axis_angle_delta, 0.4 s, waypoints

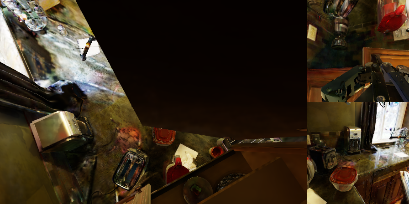R 547 133 536, 74 30 -60, -39 92 -1, 0. Camera 650 207 1396, -21 -8 -97, -34 94 0

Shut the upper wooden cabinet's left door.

position: 7.5 2.7 0.0; rotation: 0.37 -0.22 0.90 3.7; gripper: 0.0
